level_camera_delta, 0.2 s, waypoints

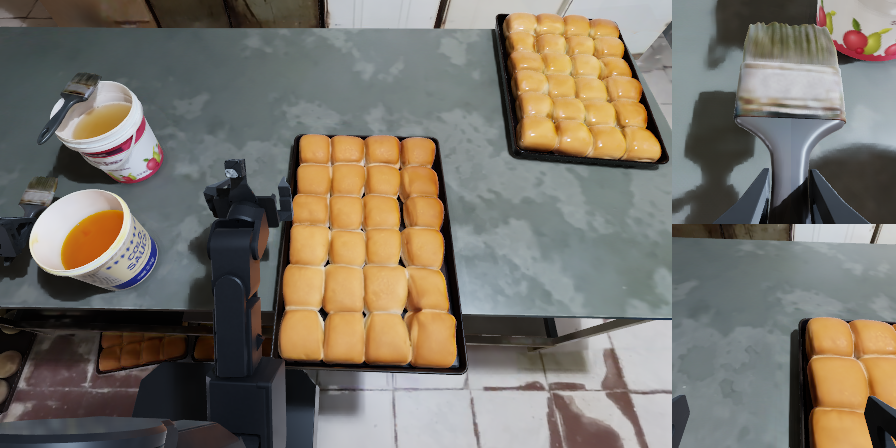R -156 550 369, 1 36 93, 100 -2 -1, 99. L -675 659 346, 6 62 78, 100 -1 -6, 22. Camera 754, -1 89 46, 100 1 0

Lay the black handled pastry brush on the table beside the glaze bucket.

R500500500500500500499 L492534499497500500478
